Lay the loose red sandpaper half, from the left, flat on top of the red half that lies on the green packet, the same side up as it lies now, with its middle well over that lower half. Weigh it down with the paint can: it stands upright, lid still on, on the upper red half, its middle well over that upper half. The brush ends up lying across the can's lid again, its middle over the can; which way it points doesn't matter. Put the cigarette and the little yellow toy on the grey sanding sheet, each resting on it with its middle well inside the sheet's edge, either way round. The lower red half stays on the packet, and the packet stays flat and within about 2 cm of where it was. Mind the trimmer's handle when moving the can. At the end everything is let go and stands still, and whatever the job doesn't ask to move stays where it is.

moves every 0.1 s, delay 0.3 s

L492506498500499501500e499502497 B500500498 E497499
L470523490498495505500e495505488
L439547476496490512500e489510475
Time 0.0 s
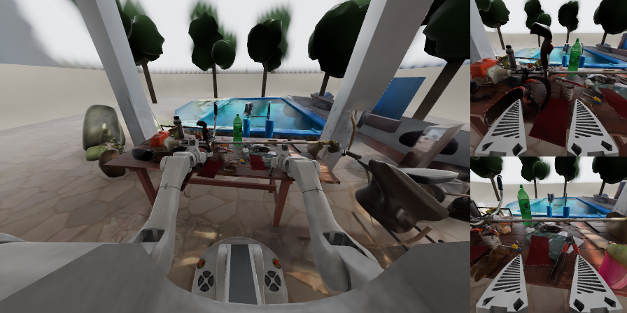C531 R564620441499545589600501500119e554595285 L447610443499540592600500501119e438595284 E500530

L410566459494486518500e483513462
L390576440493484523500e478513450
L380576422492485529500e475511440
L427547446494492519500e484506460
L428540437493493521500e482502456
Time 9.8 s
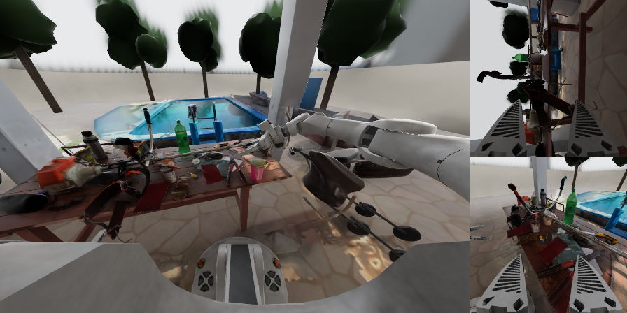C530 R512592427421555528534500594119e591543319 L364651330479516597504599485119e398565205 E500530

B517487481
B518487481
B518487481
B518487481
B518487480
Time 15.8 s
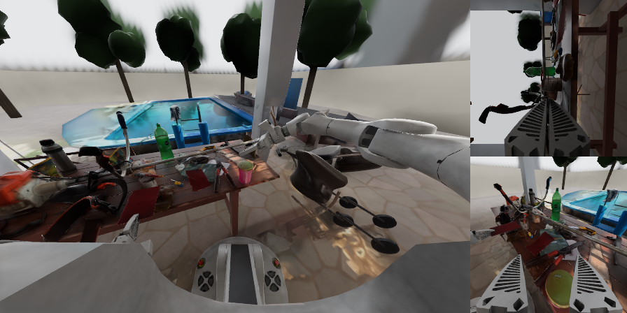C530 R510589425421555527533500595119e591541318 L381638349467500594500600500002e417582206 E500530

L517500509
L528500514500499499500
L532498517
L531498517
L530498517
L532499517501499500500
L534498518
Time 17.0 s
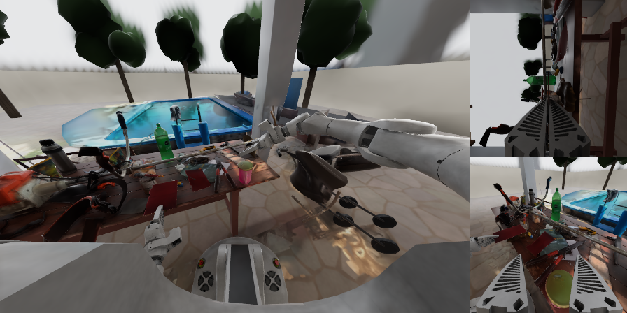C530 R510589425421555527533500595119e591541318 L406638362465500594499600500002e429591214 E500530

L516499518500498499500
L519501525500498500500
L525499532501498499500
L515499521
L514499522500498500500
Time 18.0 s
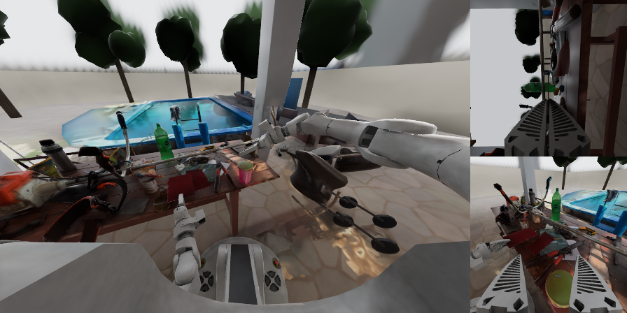C530 R510589425421555527533500595119e591541318 L424639385459500591500600499002e442599236 E500530

L522498536500498500500
L514496524
L515496524
L516499529501498500500e508494541
L520498535e512490552
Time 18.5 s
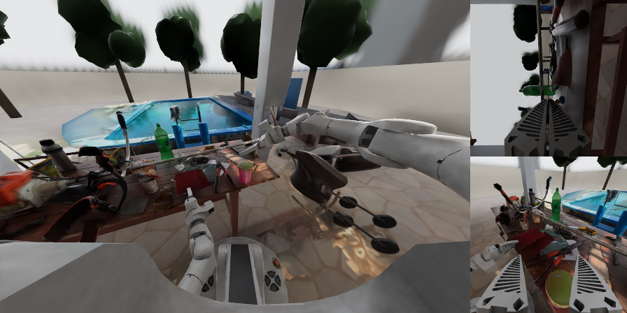C530 R510589425421555527533500595119e591541318 L431639398456501590500600499002e449599252 E500530

L512495525
L510501524500498500500
L511509529499497499500
L509510530499497499500
L505509526500497499500e508460572
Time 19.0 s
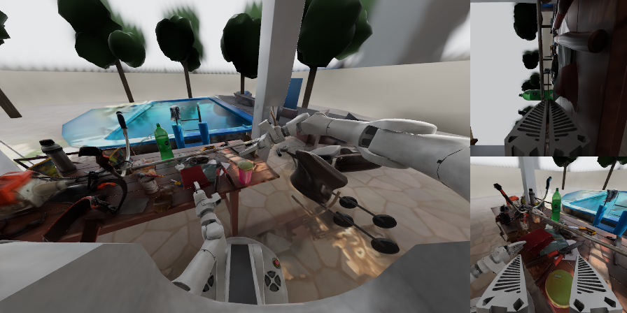C530 R510589425421555527533500595119e591541318 L436640409453500588499600499002e453595271 E500530

L504505516500499499512
L505496511501500499512e501485523
L502497504501500499508
L503499502
L502498502
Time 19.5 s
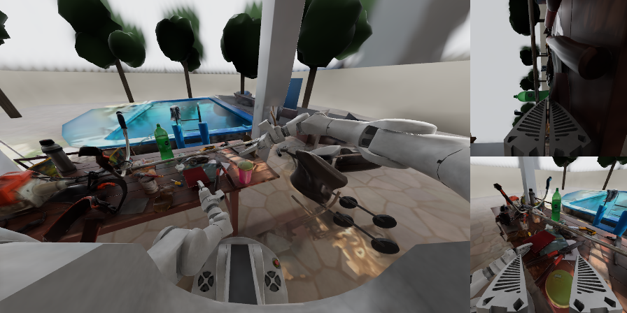C530 R510589425421555527533500595119e591541318 L437645418449502586500600498011e457585291 E500530

hold
L501502500497501499500
L501504500495501497500
L496509495491499495508e492516474
L496513496488499494508e488512481
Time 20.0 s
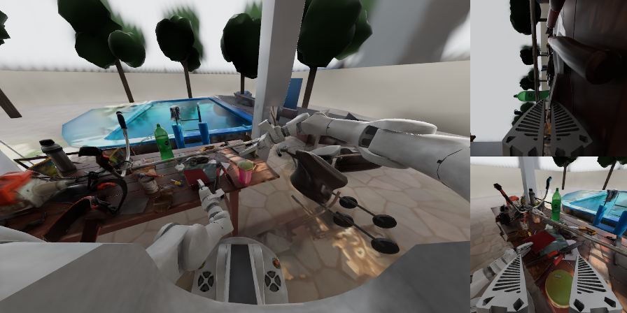C530 R510589425421555527533500595119e591541318 L439644420451504587502600497011e457586290 E500530

L492511496487498493510
L494510496486499492506
L503504488492499495500
L506501480497499499500
L509504481
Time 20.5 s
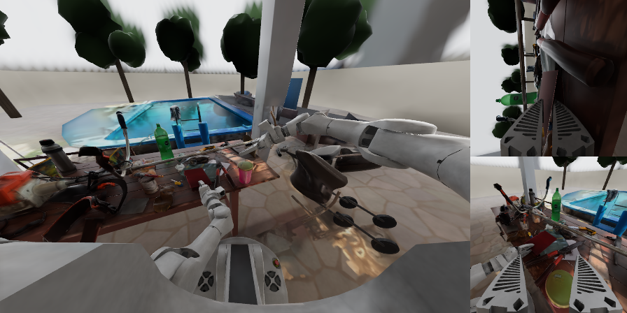C530 R510589425421555527533500595119e591541318 L439650419453528583514596476023e454592280 E500530

L507499485498501498500
L506496487498501497500e489505488
L503495488498501498500e488504490
L499497490498500498500
L500496493
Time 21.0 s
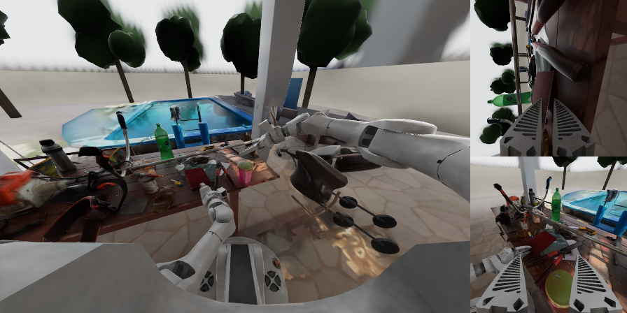C530 R510589425421555527533500595119e591541318 L444649412454532583516595472023e452594274 E500530

L502493494498501497500
L503491493496503496500
L500492495498502498500
L498497498
L499500499
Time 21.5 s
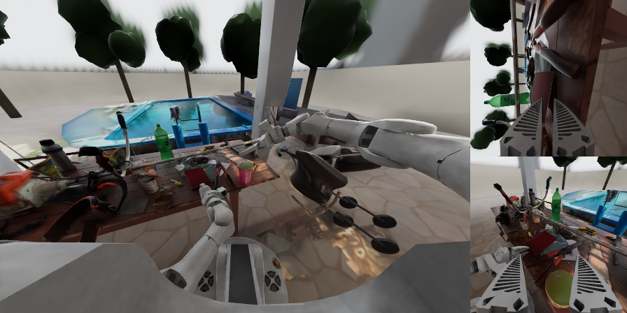C530 R510589425421555527533500595119e591541318 L445647408458539582520592467023e448596271 E500530

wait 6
L499497501501498497500
L497493502502497493500
L494488505503495488500
L492484506504494485500
L493483507505494483500
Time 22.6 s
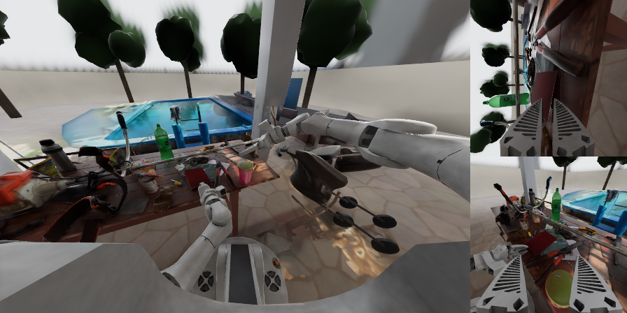C530 R510589425421555527533500595119e591541318 L444644408458539582525592469023e446596269 E500530

L493483508506494482500
L491486508506494482500
L489488508506493483500
L486493508507491485500
L484496509508489486500
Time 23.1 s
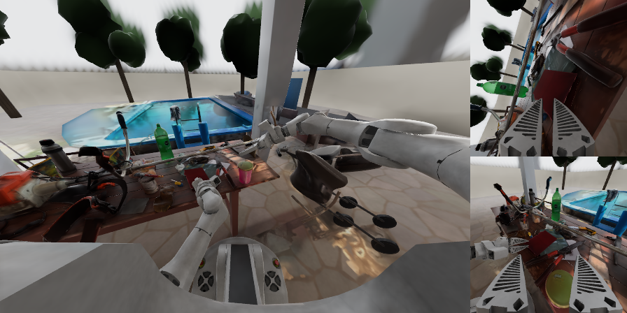C530 R510589425421555527533500595119e591541318 L438637411461544581553583481023e447597268 E500530

L483501509508488486500
L482504509508488487500
L481505509509488487505e504497508
L481505509509488487505e500497509
L475503509508488488500
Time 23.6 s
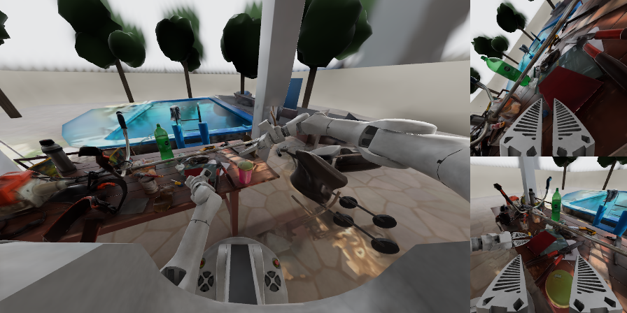C530 R510589425421555527533500595119e591541318 L427636414455543578573569504023e453596268 E500530

L477503510509488487500
L480503510509488487500
L481504510509488487500e495496514
L481503511509488487500e490495515
L473502509508488489500
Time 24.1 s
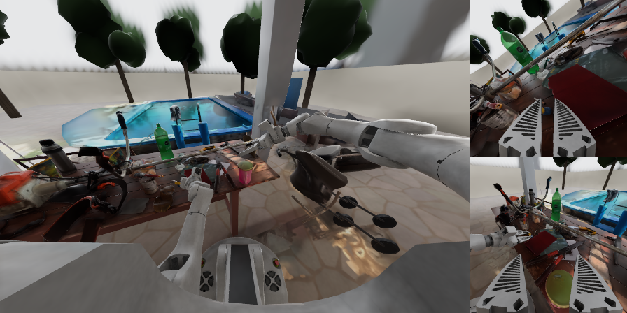C530 R510589425421555527533500595119e591541318 L415640417448543574582549530027e455595273 E500530

L474502509509488488500
L478503510509488487500
L481503510508488488505e489493517
L484501509507490490505e485494515
L481499507506492493500
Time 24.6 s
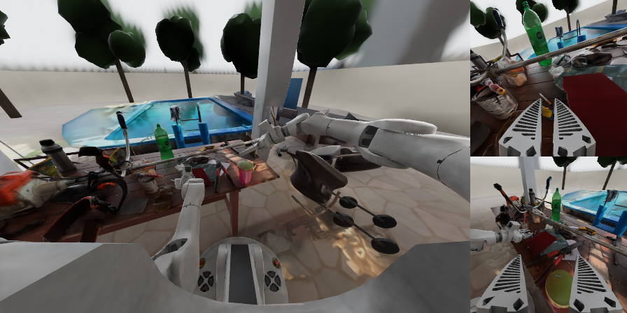C530 R510589425421555527533500595119e591541318 L403643421442545568581525553027e453593279 E500530

L488499504504495496500
L493500503503496496500
L492502502503496495500e489497506
L492501503503496496500e487497506
L488499502502496497500
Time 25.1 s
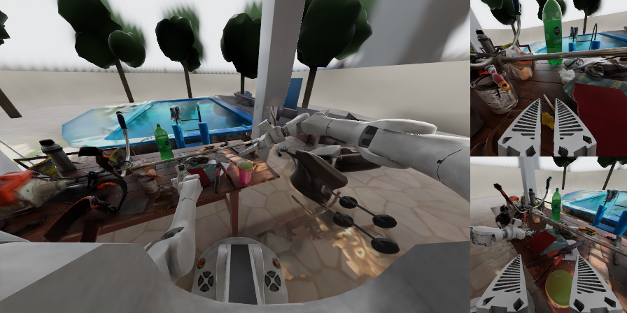C530 R510589425421555527533500595119e591541318 L397644423440546565576510564031e449590284 E500530

L491500503502496497500
L493500503503496497500
L494501502503496496500
L496501501502497497500e492498503
Le492499502
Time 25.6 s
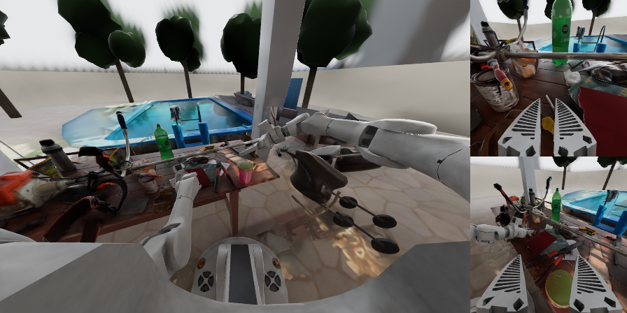C530 R510589425421555527533500595119e591541318 L394645425438547563573503569031e446589286 E500530

L496499500
L498500499
hold
hold
hold
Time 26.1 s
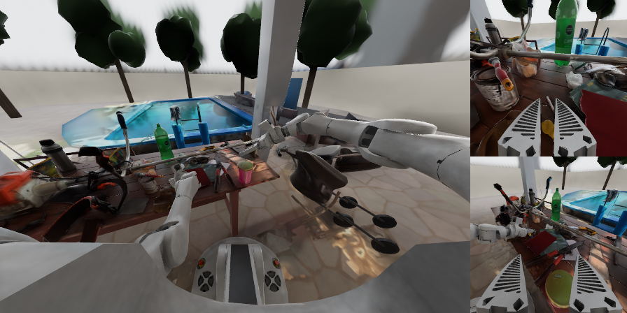C530 R510589425421555527533500595119e591541318 L393645425438548562571500570031e444588288 E500530

L494507506500501500496
L488513512
L484514516500501500495
L483511519
L484508518
L485505516
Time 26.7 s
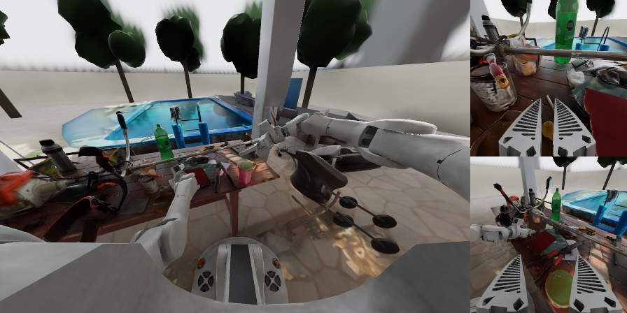C530 R510589425421555527533500595119e591541318 L390650428439548563572501570026e441585292 E500530

L490502512
L493500508
L500500500 B500500500
L500500500
L503506498
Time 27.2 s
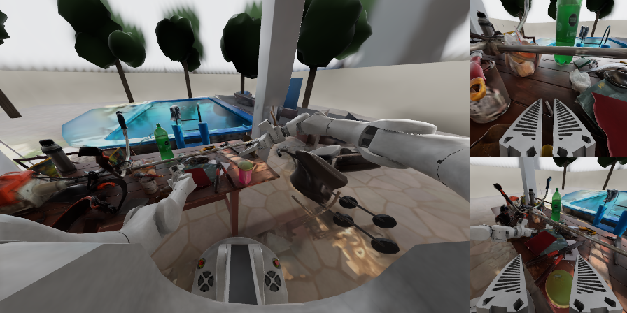C530 R510589425421555527533500595119e591541318 L385654433439548563572500569025e436578300 E500530

L502505500
hold
hold
hold
L501500500500500500495
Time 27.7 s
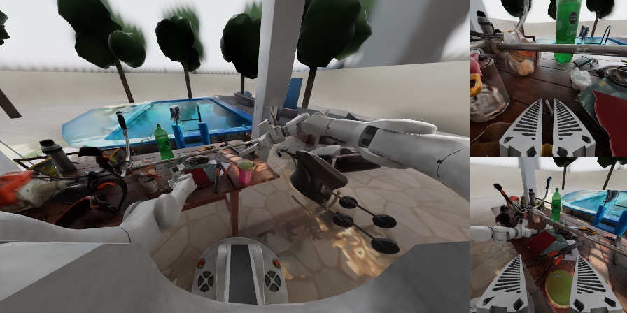C530 R510589425421555527533500595119e591541318 L385654433439548563572500570024e435576302 E500530

L500500500500500500495
L500500500500500500495
L500500500500500500495
L500500500500500500495
L500500500500500500495
L500500500500500500495
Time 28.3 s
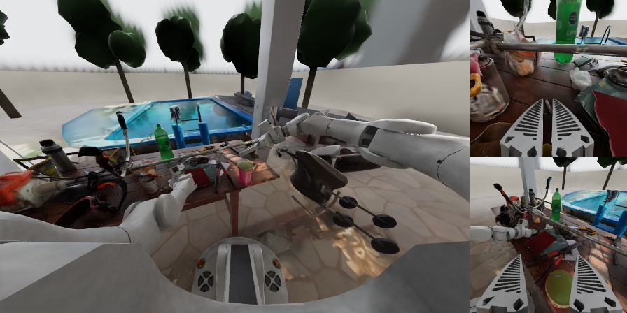C530 R510589425421555527533500595119e591541318 L385654433439548563572500570015e435576302 E500530

L500500500500500500495
L500500500500500500495
L500500500500500500495
L500500500500500500495
L500501500500500500495
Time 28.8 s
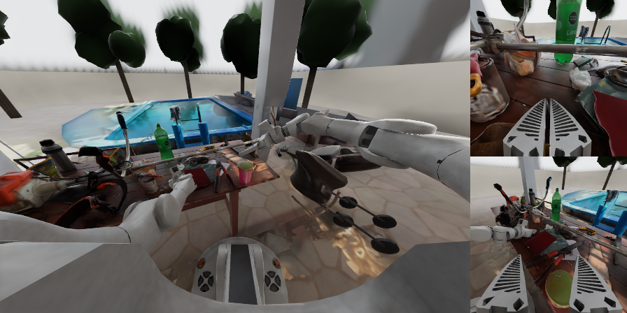C530 R510589425421555527533500595119e591541318 L385654433439548563572500570006e435576302 E500530

L500501500500500500495
L502492501500500500509
L504484502
L508479498500502500500
L511479493
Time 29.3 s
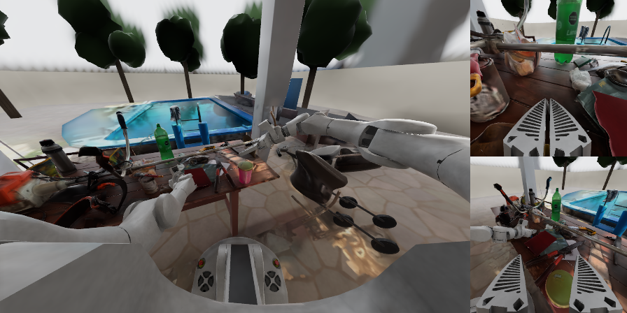C530 R510589425421555527533500595119e591541318 L385652434439548563572500570006e436577300 E500530

L513481481499506500500
L516483473499509500500
L512490472499508500500
L510495478499506500500
L505498488
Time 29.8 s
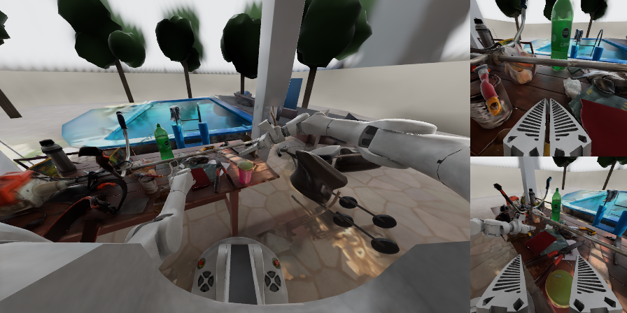C530 R510589425421555527533500595119e591541318 L390640429444547568577500564006e440586289 E500530

L501500495
hold
hold
hold
hold
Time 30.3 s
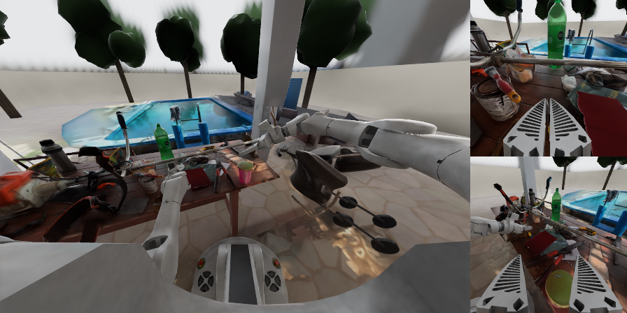C530 R510589425421555527533500595119e591541318 L392638424447548570580500560006e440593277 E500530

hold
L499500490500503500500
L498500481500506500500
L494502469500508500500
L493503462500510500500
L491504462499509501500
L487504462499509501500
L484503463499509501500
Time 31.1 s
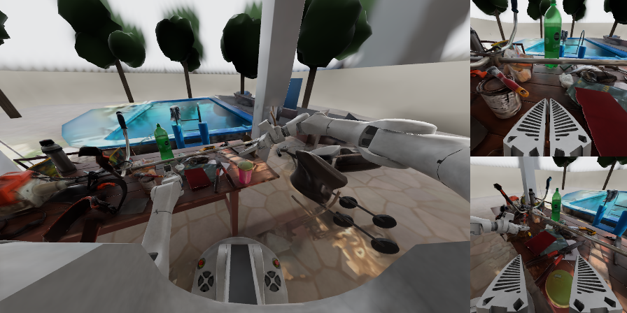C530 R510589425421555527533500595119e591541318 L393638415457547577587498549006e435596266 E500530

L481503462499509501500
L477504467499504501500
L470504470499497501500
L471503474500495501500
L470502477500495500500
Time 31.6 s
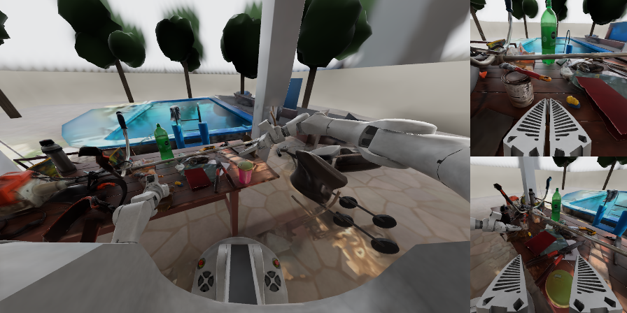C530 R510589425421555527533500595119e591541318 L386639398468548582593500537006e426596246 E500530

L467502479500495500500
L467502480500495500500
L467502480500495500500
L467502481500495500500
L468502482500496501500
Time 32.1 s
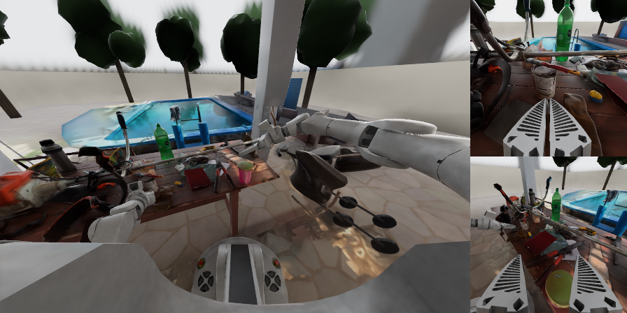C530 R510589425421555527533500595119e591541318 L371640386461548578590500544006e424595238 E500530

L472508487500497501500
L476512492
L481512495500498500500
L485510498
L489509502
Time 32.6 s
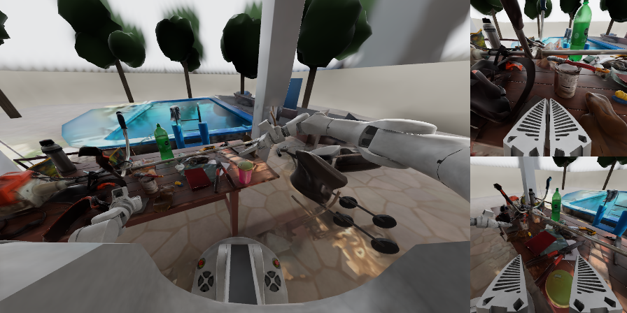C530 R510589425421555527533500595119e591541318 L357644379457549576587500549006e422594235 E500530

L490507502
L491505501
L492504501
L493502501
L494502500
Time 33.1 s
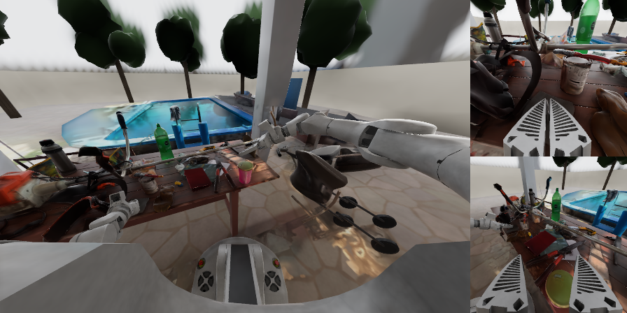C530 R510589425421555527533500595119e591541318 L353649379456549576587500550006e420594236 E500530

L495503500
L496504500
L497502500500500501514
L497500500500500501514
L498498501501500501509
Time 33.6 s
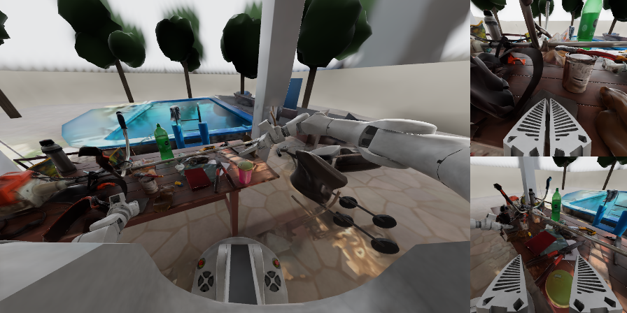C530 R510589425421555527533500595119e591541318 L352652379456549575586500551006e420594237 E500530

L498498501
hold
hold
hold
hold
